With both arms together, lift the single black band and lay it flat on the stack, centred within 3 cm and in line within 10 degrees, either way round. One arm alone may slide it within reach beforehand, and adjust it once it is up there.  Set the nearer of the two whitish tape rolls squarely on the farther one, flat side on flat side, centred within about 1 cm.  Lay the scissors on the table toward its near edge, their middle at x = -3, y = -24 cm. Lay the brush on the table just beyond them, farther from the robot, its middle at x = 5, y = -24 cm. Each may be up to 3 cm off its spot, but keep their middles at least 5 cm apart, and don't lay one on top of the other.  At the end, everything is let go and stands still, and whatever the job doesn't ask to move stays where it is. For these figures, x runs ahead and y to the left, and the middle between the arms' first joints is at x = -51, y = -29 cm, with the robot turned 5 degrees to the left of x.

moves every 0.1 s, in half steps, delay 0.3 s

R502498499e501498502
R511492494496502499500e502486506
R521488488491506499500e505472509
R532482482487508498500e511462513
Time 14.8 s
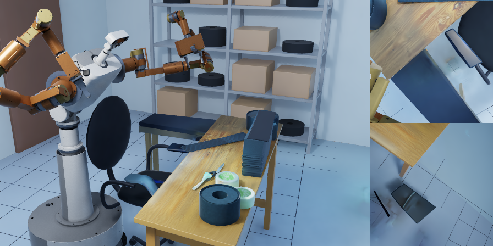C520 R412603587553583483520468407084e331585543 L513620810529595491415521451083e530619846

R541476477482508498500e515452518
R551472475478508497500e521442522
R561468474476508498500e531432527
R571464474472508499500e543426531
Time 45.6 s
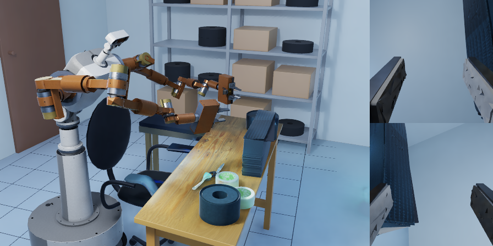C520 R545649672585509551526407473049e439601577 L572650762556502417499600501036e491668895

R575468466536540506500e527554528
R578486451541546513500e529564534
R574514435546552522500e529572538
R563550426550556531500e527580545
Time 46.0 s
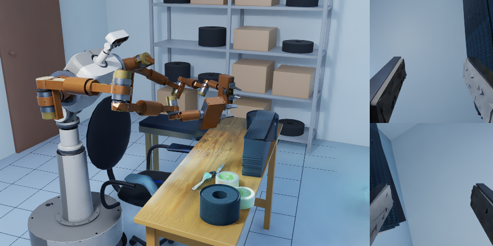C520 R558641667595501532518416449049e443608581 L572650762556502417499600501036e491668895

R541588426551556541500e523584547
R516622433551554552500e520586548
R486650450550550561500e513586548
R459666474549542565500e509582548
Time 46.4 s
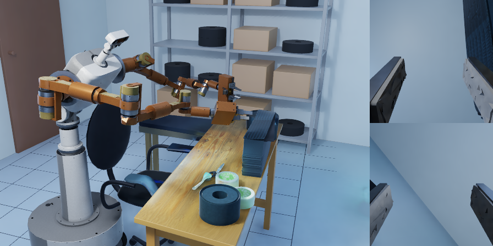C520 R571650652598517494505442419049e448624589 L572650762556502417499600501036e491668895

R438664499547532566500e503578544
R424648519544524563500e499570539
R419626536540518558500e498560535
R425596540534512547500e496548531
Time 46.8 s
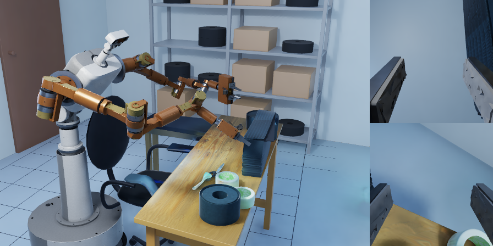C520 R564682645574564480496475403049e451640599 L572650762556502417499600501036e491668895

R443566536526506535500e497536520
R465536521516502520500e498520511
R486514509506500506500e499508504
hold
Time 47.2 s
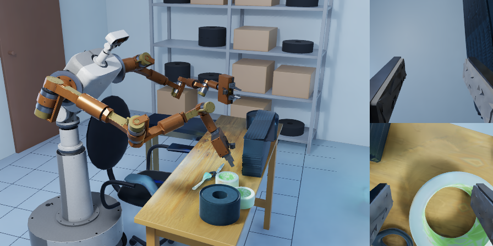C520 R549703651545589493491497400049e451650604 L572650762556502417499600501036e491668895

hold
hold
hold
R499510503501500502491
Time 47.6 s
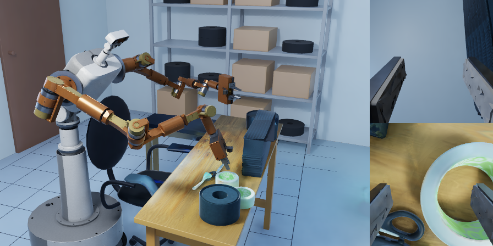C520 R548705653543590496491500400049e450652605 L572650762556502417499600501036e491668895

R498522505501502502491
R498528507
R498520505
R499522503
R499526503
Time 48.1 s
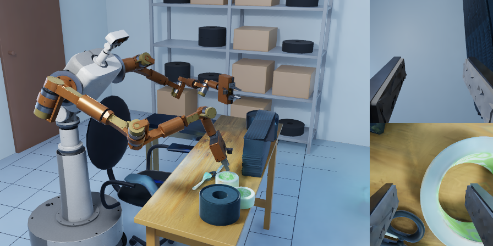C520 R547708654542591496491500400042e450654606 L572650762556502417499600501036e491668895

R498522501
R500522500
R500528500
R500522500
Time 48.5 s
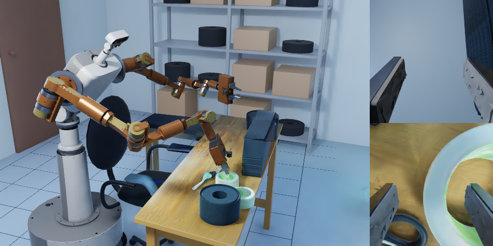C520 R547712654542591496491500400042e449656607 L572650762556502417499600501036e491668895

R500508500498500501460
R500502500498500501460
R500500500500500500478
R500500500500500500484
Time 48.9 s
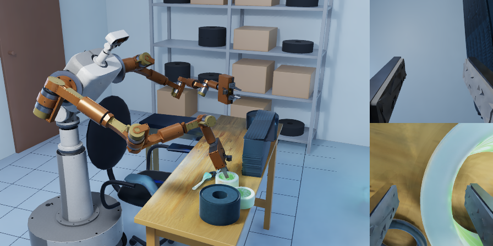C520 R547716654542591495490499400022e449657607 L572650762556502417499600501036e491668895

R500500500500500500484
R500500500500500500484
R500478500
R500454500
R503438490
R508432482
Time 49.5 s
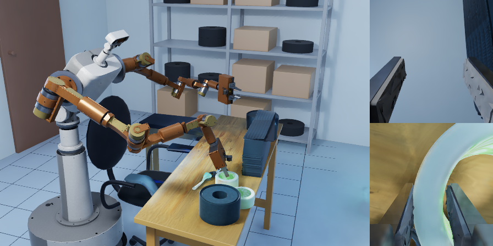C520 R547716654541591495490499400017e449657607 L572650762556502417499600501036e491668895

R511440473
R512450468
R507474478
R502492493
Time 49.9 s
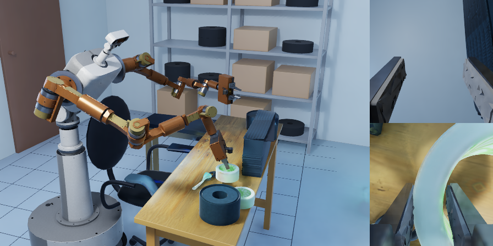C520 R548703651542591495491499400017e451651605 L572650762556502417499600501036e491668895

hold
hold
hold
hold
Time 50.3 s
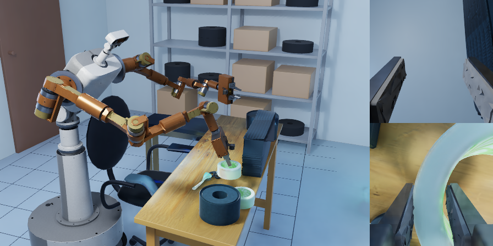C520 R549700648541591495490499400017e451649604 L572650762556502417499600501036e491668895

R511498483e499500496
R533498439e497500491
R550500392e495502485
R552504362e494502479
R538510371e493502479
R519510412e495502485
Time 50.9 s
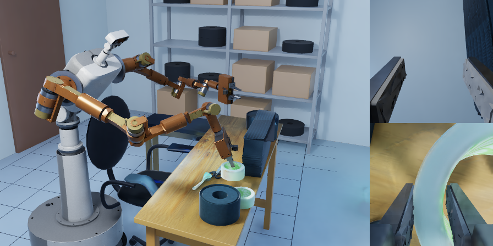C520 R554699640542591496492499400017e451649603 L572650762556502417499600501036e491668895

R506506464e497502492
R501502496
hold
hold
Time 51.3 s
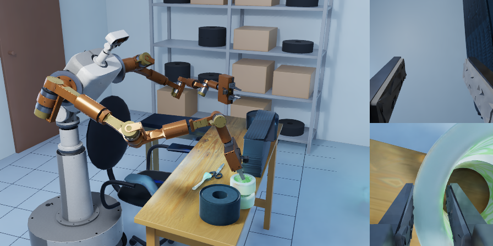C520 R560701617541591495490499401017e450649599 L572650762556502417499600501036e491668895

hold
R499506498
R497512499
R498512501
R497512499
R497512499
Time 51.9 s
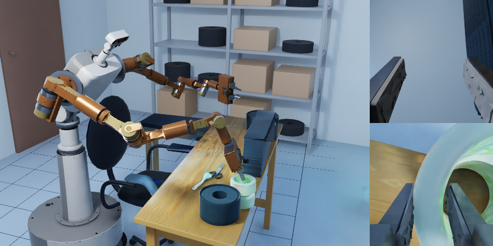C520 R560702617541591495490499400017e449649599 L572650762556502417499600501036e491668895

R496514499
R498508501500500500520
R500502500500500500520
R500500500500500500511
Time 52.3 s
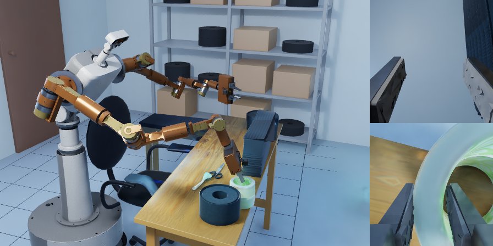C520 R559704618542591495490499400017e449651599 L572650762556502417499600501036e491668895

hold
hold
hold
R500476500
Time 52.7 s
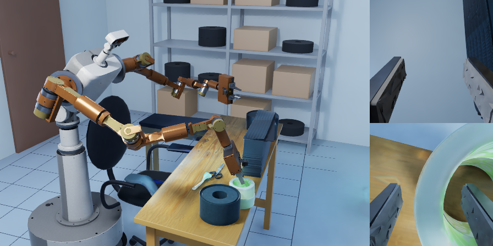C520 R560704617542591495490499400037e449650599 L572650762556502417499600501036e491668895

R498452501
R486434507
R471430515
R466440517500500500508
R463452515500500500508
R477474508
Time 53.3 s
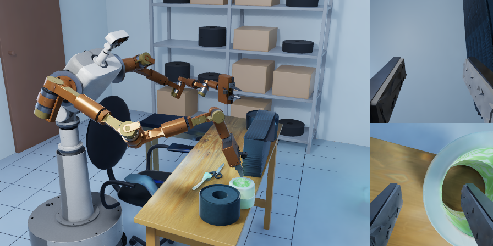C520 R556692619542591495491499400037e449648597 L572650762556502417499600501036e491668895

R494494502
hold
hold
hold
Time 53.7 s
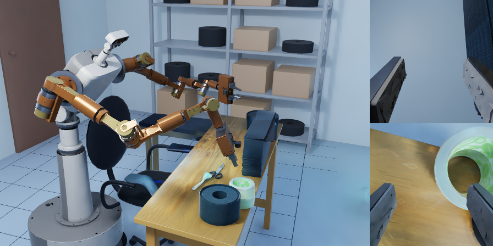C520 R552686622542591496491500400044e448647594 L572650762556502417499600501036e491668895

R497504503498496501500e499500498
R487512517495482504500e496500495
R472526534494464506500e494502489
R458538547493450511500e489504483
R444548552490440514500e489502481
R433554556490434514500e488502479
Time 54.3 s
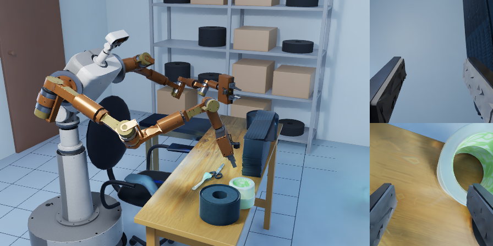C520 R549688625540592499505496400044e447647592 L572650762556502417499600501036e491668895

R422558556493432515500e485504476
R417556551495434517500e485502476
R418552544498438513500e486502478
R425544534500448513500e486502479
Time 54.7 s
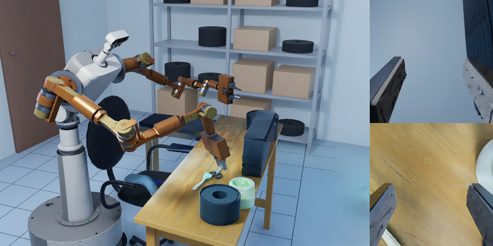C520 R535700637528596509552493415044e444648588 L572650762556502417499600501036e491668895

R441534524502460510500e491500486
R465520515502476506500e495500491
R487506505501492502500e499500496
hold
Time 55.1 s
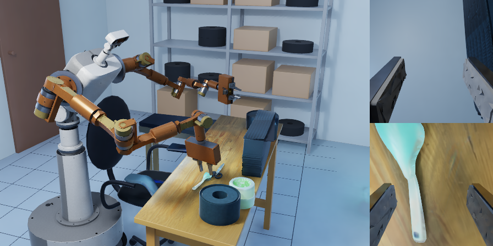C520 R519709645513598517581499441044e442648584 L572650762556502417499600501036e491668895

hold
hold
hold
R500512500
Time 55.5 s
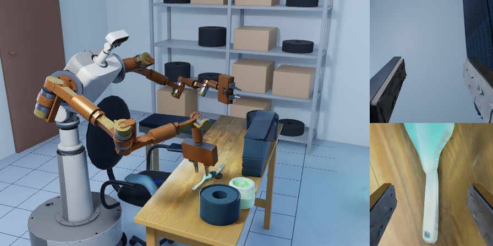C520 R518710645512598518583500444044e441648584 L572650762556502417499600501036e491668895

R500526500498498501500
R499528498
R500526500500498500496
R500530500
R500522500
R500516500
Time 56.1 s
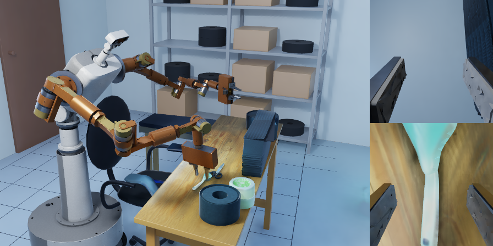C520 R518715645512598517584500445042e441650584 L572650762556502417499600501036e491668895

R500516500
R500522500
R500522500
R500512500500498500460
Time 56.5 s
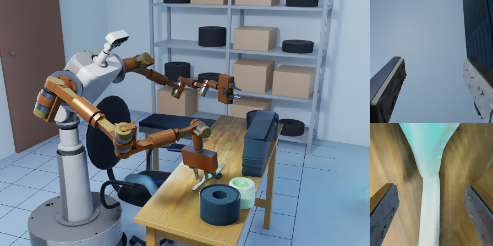C520 R518719645512598517584500445041e441652584 L572650762556502417499600501036e491668895

R500506500500498500460
R500502500500500500478
R500500500500500500484
R501500502500500500484
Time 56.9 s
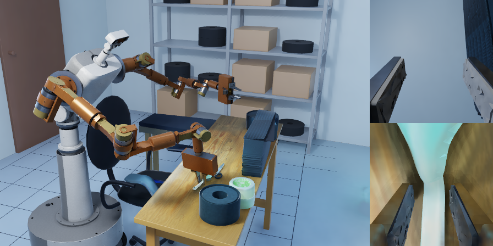C520 R518722645511598518584500446017e440653585 L572650762556502417499600501036e491668895

R500502500500500500484
R494478502
R491452503
R489444504
R491444505
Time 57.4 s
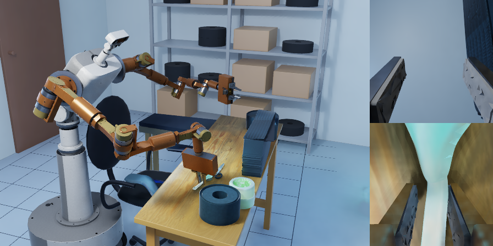C520 R517721646511598517584500446017e440652584 L572650762556502417499600501036e491668895

R495468504
R500492500
R500504500
R500506500
